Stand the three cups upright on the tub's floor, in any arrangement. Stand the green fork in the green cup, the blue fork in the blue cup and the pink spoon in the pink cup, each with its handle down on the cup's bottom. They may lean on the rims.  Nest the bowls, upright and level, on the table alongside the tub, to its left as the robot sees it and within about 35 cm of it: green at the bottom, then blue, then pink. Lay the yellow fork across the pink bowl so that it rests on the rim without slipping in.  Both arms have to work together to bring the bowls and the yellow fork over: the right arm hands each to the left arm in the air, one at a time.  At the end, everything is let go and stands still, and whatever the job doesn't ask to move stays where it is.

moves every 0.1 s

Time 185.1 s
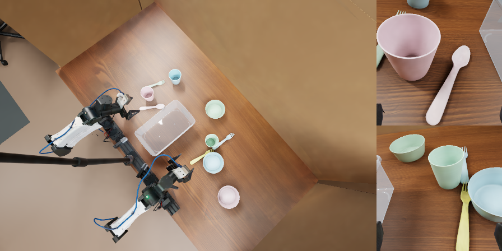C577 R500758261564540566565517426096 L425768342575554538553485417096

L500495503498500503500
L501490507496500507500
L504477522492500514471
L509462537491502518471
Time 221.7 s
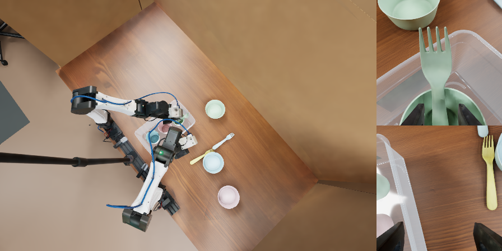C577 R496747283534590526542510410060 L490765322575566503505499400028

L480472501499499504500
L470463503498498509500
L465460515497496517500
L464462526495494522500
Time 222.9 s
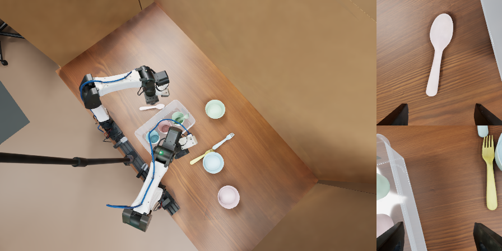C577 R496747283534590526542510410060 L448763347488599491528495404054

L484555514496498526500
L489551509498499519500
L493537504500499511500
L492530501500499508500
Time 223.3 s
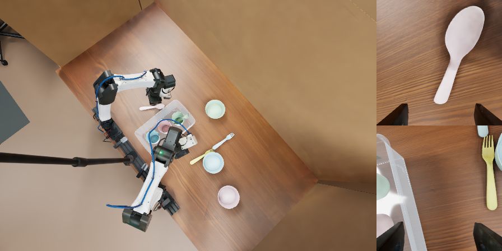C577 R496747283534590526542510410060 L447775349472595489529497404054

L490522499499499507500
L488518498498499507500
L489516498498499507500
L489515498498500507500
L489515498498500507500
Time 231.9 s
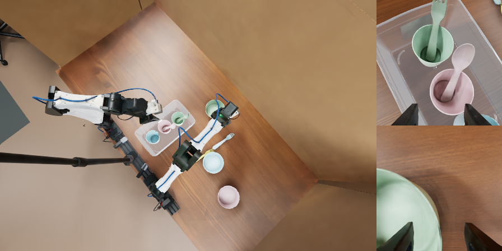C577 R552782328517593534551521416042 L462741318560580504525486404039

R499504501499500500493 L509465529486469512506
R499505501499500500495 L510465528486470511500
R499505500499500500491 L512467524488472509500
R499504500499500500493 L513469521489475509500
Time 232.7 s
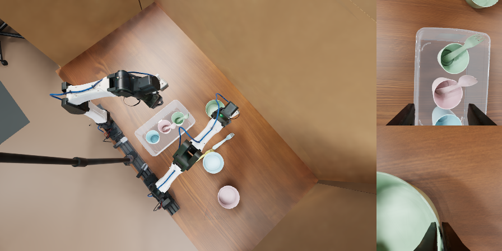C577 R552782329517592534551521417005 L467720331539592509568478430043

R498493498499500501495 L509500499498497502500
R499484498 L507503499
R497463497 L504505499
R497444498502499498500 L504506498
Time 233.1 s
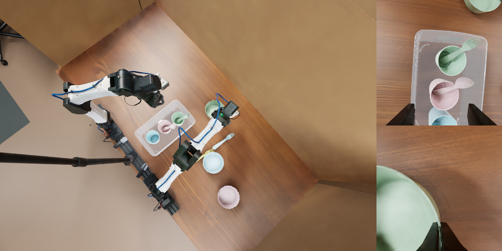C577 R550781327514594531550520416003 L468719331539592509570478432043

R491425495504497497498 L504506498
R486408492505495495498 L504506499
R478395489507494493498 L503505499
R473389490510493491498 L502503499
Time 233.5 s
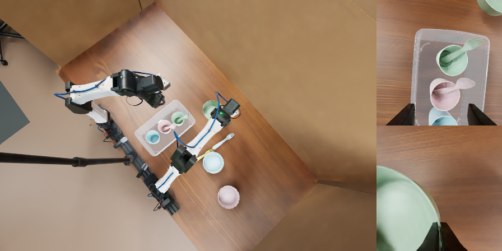C577 R544761321510596527552518416003 L469721331537593509570479432043

R459399486509493492498
R448412484507492494498
R434434480505492496498
R425455477504492497498
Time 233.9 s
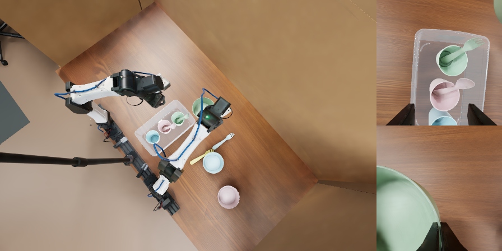C577 R531738316512594532558520421003 L469721331537593509570479432043

R421477478503494498498
R422489483503495498498
R433498489502498499498
R444502495
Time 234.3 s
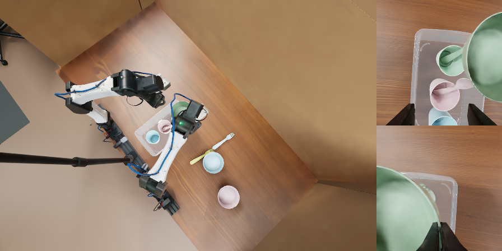C577 R503736312509593534566520428003 L469721331537593509570479432043

R464500500502503499498
R476496501502504499498
R489492499503504499498
R495490498503503499498
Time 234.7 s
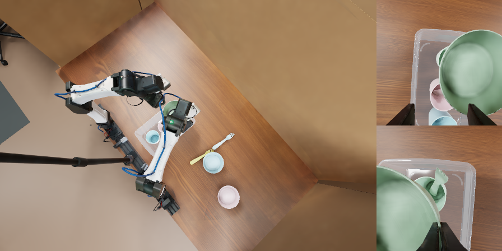C577 R495738313509594533566519427003 L469721331537593509570479432043

R497490496503502499498
R497490496503501498498
R497490496503501498498
R497490496503501499498
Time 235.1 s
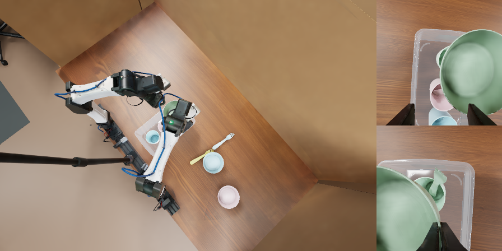C577 R496738313510594533565519426003 L469721331537593509570479432043

R497490497503500499498
R497493498
R498498499
hold
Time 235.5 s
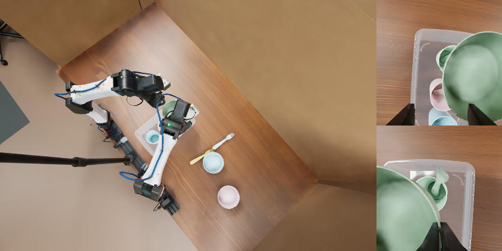C577 R495735312511593536565521427003 L469721331537593509570479432043

hold
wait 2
L502505500
L504511499
L507520500
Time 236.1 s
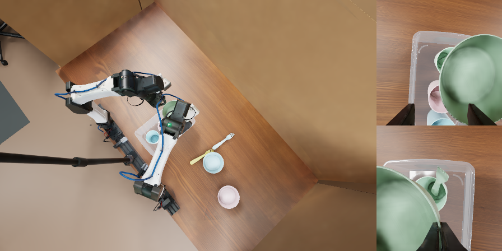C577 R495735312511593536565521427003 L470721331538592509570478432043

L507530500500500501500
L506532501
L505529502
L503522502
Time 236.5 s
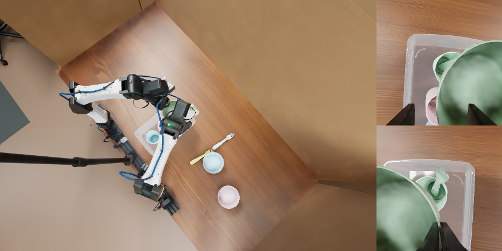C577 R495735312511593536565521427003 L474729331538592509570478432043

L501518502
L499513502
L498510502
L498508502
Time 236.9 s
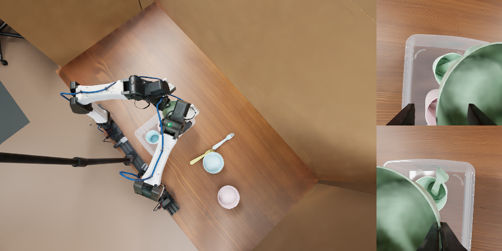C577 R495735312511593536565521427003 L475732331538592509570478432043

L498509502
L498509502499499501492
L497506501499499501492
L499503500500500500490
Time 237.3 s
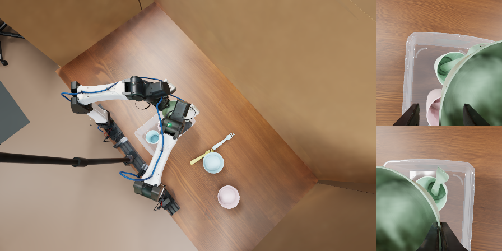C577 R495735312511593536565521427003 L474734331537592509570479432036

L499500500500500499494
L499499500500500499489
L499498500500500499491
L500497500500500499474
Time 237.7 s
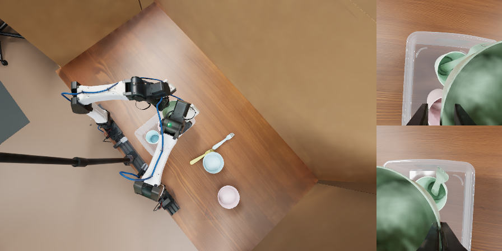C577 R495735312511593536565521427003 L474735331537593509570479432022

L500497500500500499478
L499497500
L499498500
L499498500
L499498500
R500500500500500500531 L499498500
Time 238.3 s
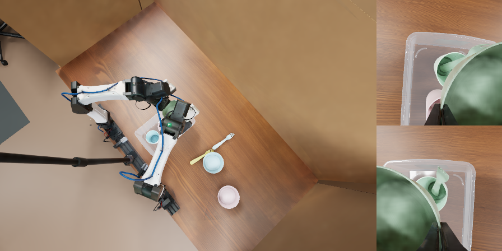C577 R495735312511593536564521426009 L474735331537592509571478433003

R500499500500500500531 L499498499
R499492497500500500519
R498484494
R505476479500501500500 L496501506
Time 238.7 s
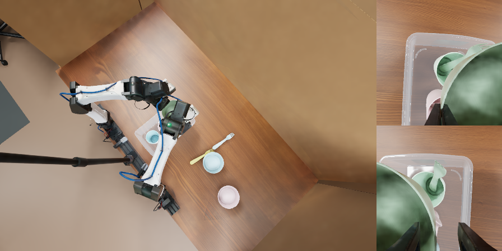C577 R494735310510594533564519426033 L474734331538592509570478432003

R513468470503502499500 L491501511
R526481455504503498500 L477500526
R539494444504504497500 L465500542
R553514429499507494500 L450505564505497504498
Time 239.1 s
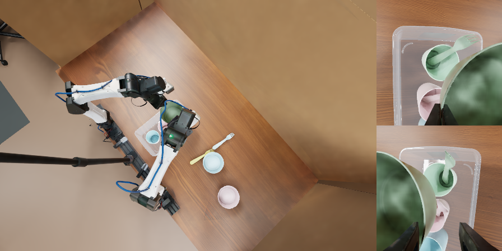C577 R493729304497588547565537433035 L471733331544590495563465431003

R571531415490512489500 L436510584511494507498
R582542406484515485507 L433517593515492507498
R552535432493503492507 L449520562509502502498
R542531443498498495507 L461539542504507502498
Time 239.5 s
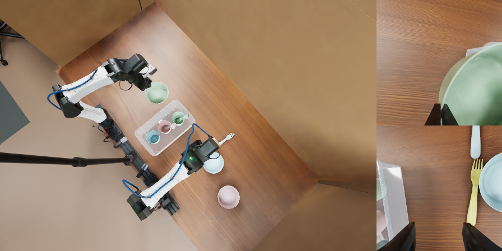C577 R518743275514593533552522417041 L449739359537592511574478436003

R539530446500498497500 L467551535501507501498
R536532450501497499500 L477561521499508501498
R535535452502496500500 L483566512498507500498
R534540457502496501500 L491566503498506500498
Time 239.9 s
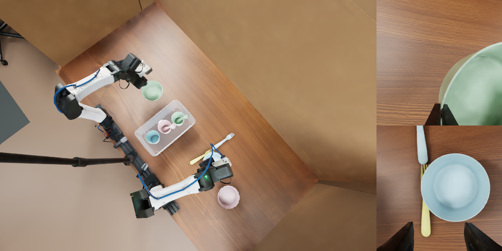C577 R533753255519593532548519415043 L441759369538592512571480433003

R532543460502496502500 L494566499497505501498
R525540471502495502500 L498558496496503501498
R520538480502495502500 L498551495495502502498
R510529494502495502500 L499536495495501501498
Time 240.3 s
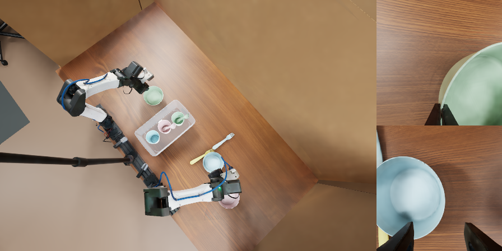C577 R543766244519593532549519415043 L440776368538592511569480431003

R503522502503496502500 L499526497496500501498
R499512504503498502500 L499516497496500501498
R498507504503499502500 L500511498496500501498
R498505503502499502500 L500508498496500500498
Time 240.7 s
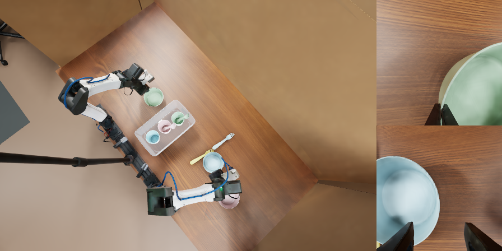C577 R544769244519593532551519416043 L440780368538592510569480430003

R498505503502499502500 L500508499497499500498
R498504503502499502500 L500507499497499500498
R498504502502499502500 L500507498497499501498
R498504502502500502500 L500506498497499501498
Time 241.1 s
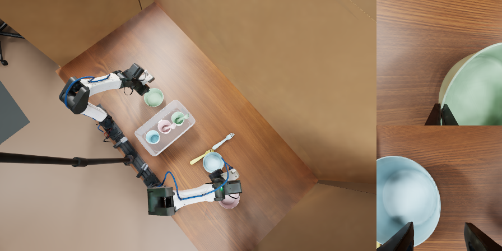C577 R544770245518593533551520416043 L440781368537592509569479431003

R499503502 L500504499
R499501501 L500503500
L500502500
hold
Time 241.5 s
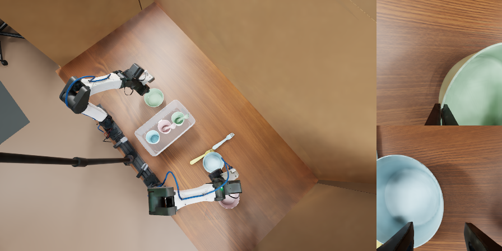C577 R543770245517593534551522417043 L440781367538592508569477432003

hold
hold
R502506501 L499500501500500501540
R504511502 L499500501500501501540
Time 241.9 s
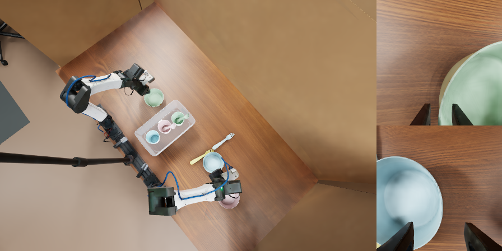C577 R544771245518592534551521417043 L440782367537593507570477432030

R505520505 L497492501501501500525
R504525507 L495484501
R503526508 L497471500503501498500
R501525511 L500457501505500497500
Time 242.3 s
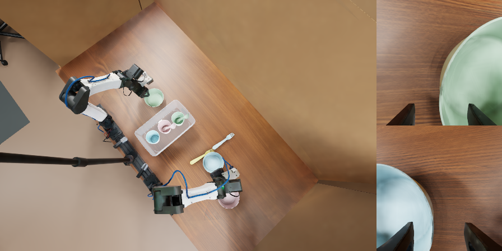C577 R546778246518592534551521417043 L437782364533594503571477433043

R500519510 L507444500506500495500
R499514507 L511439497507500495500
R499508504 L519438490506500495500
R499504503 L525439484505499495500
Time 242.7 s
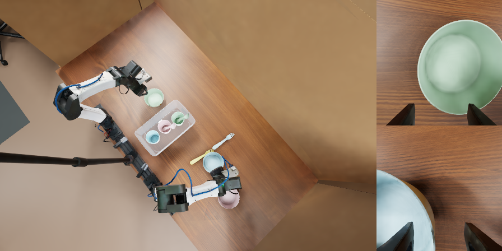C577 R547783248517592535551522417043 L439765360533594504569478431043

R499503503 L529441481505497495500
R500502503 L529442479504496495500
R499503502499500501493 L529442478504495495500
R500502501499500501493 L529442477504494495500
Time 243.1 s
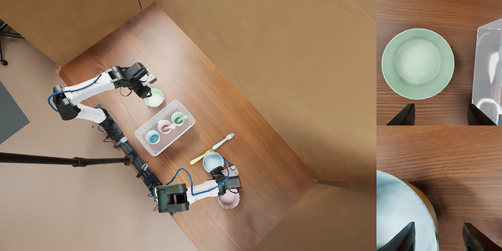C577 R547784249517592535550522417039 L448749351535594504567479429043

R500501500499500500489 L529445477503494496500
R501500500499500500493 L529449477502494497500
R501500500499500500488 L530454476501494498500
R501500500500500500491 L530456475502494497500
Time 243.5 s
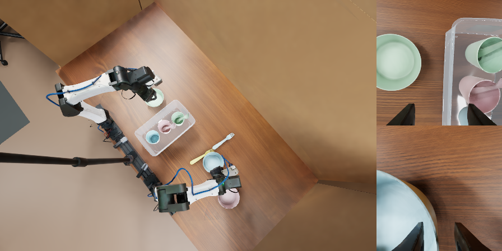C577 R546784249516593534550522416027 L456735342535594505567479429043

R501499500500500500474 L528461477502494496500
R501499500500500499478 L525466480502494497500
R501491500500500499495 L520472484501494497500
R501483500 L518477486501495497500
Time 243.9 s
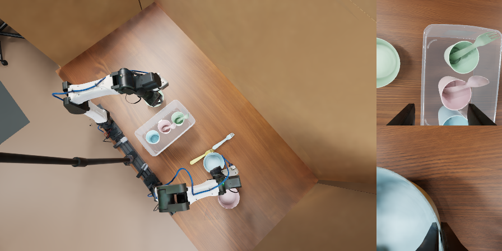C577 R546784249516593534550522416004 L465725334535593507568480430043

R500465502 L513482489501496497500
R502447504500499497500 L510486491501496497500
R503425513502498493497 L505490496501497498500
R500414520503497490497 L503491499501497498500
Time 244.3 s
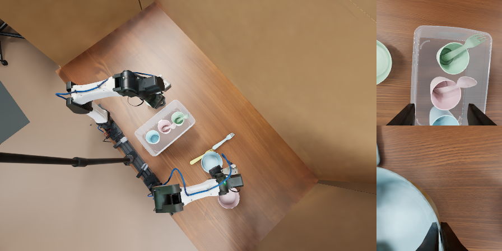C577 R542771250509594532550524417004 L469723331535593508570479432043

R492414527503496490497 L501492500501498498500
R486419531502496492497 L501492500
R479427536502497493497 L500492500
R474432540502498494497 L500492500
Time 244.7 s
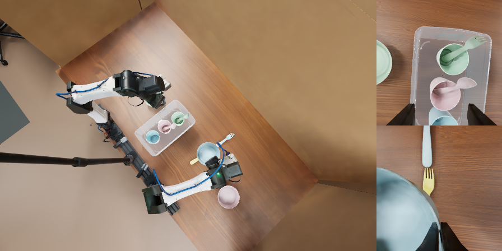C577 R535749262509594533557522421004 L469722331536593508570479432043

R467441544503499495497 L500494500
R464448548503500495497 L500495500
R460460550503501495497 L500497500
R457468552502502496497 L500497500
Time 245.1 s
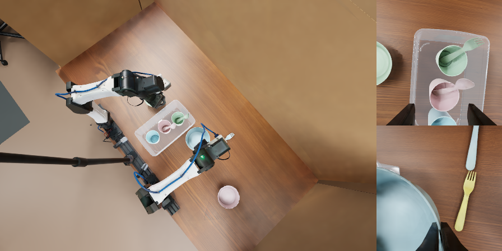C577 R521737280509594534564521426004 L469721331536593509571479432043

R456478551502503497497
R457484551503504497497
R460493549503504498497
R464498549502504498497
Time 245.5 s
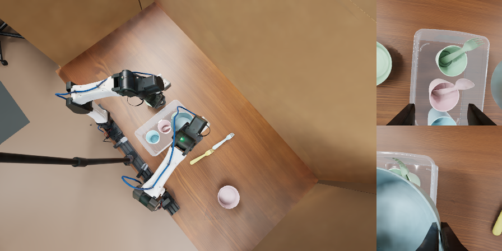C577 R504735299508593535568521429004 L469721331537593509571479432043

R471501542501505499497
R477501536501506498497
R488496525502507498497
R494491518503506497497
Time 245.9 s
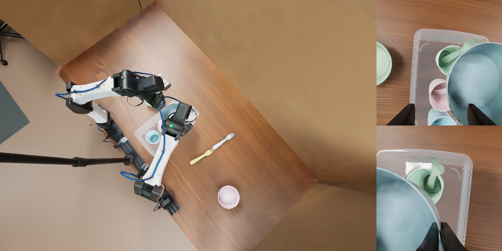C577 R494738310508594533567520428004 L469721331537593509571479432043

R501490510503505497497
R504490506503504498497
R505491504503503498497
R505491504503502498497
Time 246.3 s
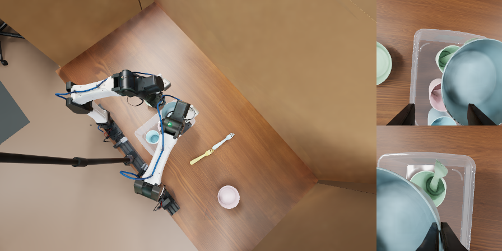C577 R494737311509594533565520426004 L469721331537593509571479432043

R505492504503501498497
R505492504503501498497
R504493503502501498497
R503495501
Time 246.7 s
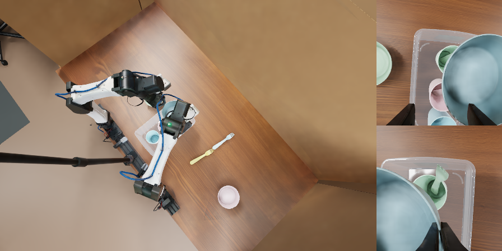C577 R494736312511593535565520426004 L469721331537593509571479432043

R502497500
hold
hold
hold
L503508499
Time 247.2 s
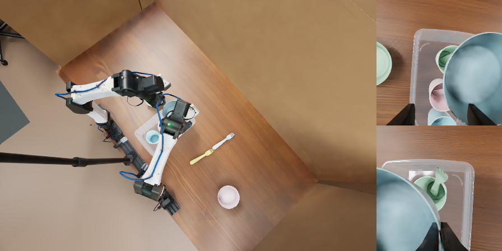C577 R495735312511593535565520426004 L469721331537593509570479432043

L507515498
L510526500500500500500
L508535501
L505532502
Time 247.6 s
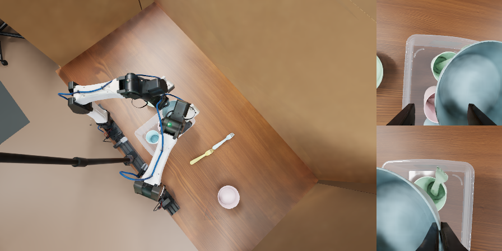C577 R495735312511593535565520426004 L474726331539592509570477432043

L502526502
L500517502
L498513502
L498511502
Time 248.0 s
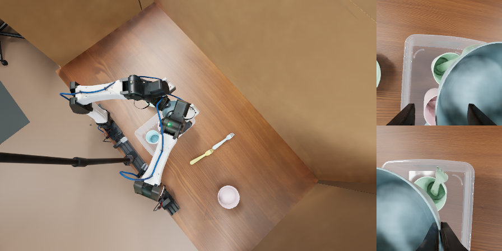C577 R495735312512593535565520426004 L475730331539592509570477432043

L498510502
L498510502499500502493
L498508502499500501493
L499505500500500500490
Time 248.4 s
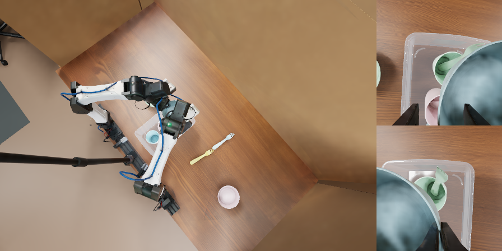C577 R495735312512593535565520426004 L474732331537592509570478432035

L499502500500500500493
L500499500500500500488
L500498500500500499491
L500498500500500499475
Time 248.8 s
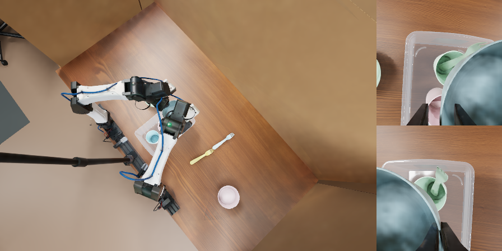C577 R495735312512593535565520426004 L474733330537593509570479432013

L500498500500500499478
L500499500500500500495
hold
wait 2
R500500500500499500530
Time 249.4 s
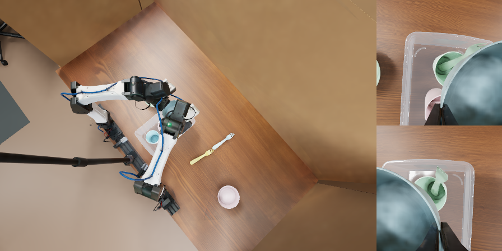C577 R495735312511593535564520426009 L474733331537592509571478433003

R500499500501499500530
R498492497500499500519
R497484493
R504477478501500500500 L496499505
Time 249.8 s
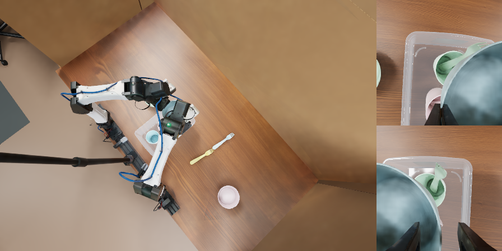C577 R494733310511593534564520426032 L474733331537592509570479432003

R512474464 L491498511
R523484446502501500500 L479498525
R532495435503502498500 L467500538
R547512420498504495500 L453506559505497503498
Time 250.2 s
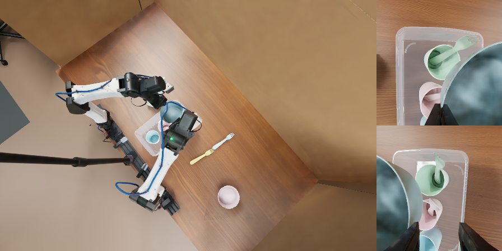C577 R500727297506591542562529427034 L469731334541591502567471432003

R561525409491508491500 L444509577509494506498
R542527426494500496504 L453511558505501502498
R533528434497495499500 L456517548502505502498
R531526438500494500505 L460529541500507502498
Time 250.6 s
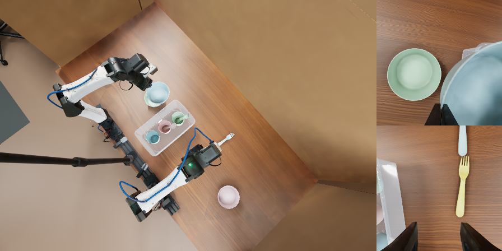C577 R519735268515593532552520417038 L451734358536593511574479437003

R530525441502493499500 L466535537500508500498
R530525443503492499505 L473547526499508500498
R531527444503492500500 L479555518499508500498
R533531446503492501500 L488560506498507500498
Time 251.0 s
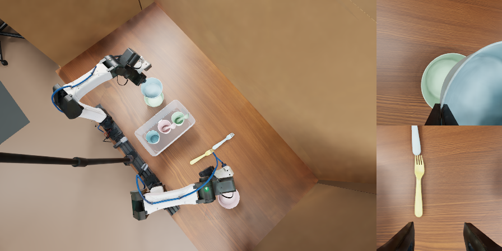C577 R532741245518593532550519415042 L441750369536592512572480434003

R533534447503493502500 L494561499498505499498
R534532447503493500500 L498556493497504499498
R538528446503494498500 L499552492496502500498
R541525446503495497500 L499546493496501501498
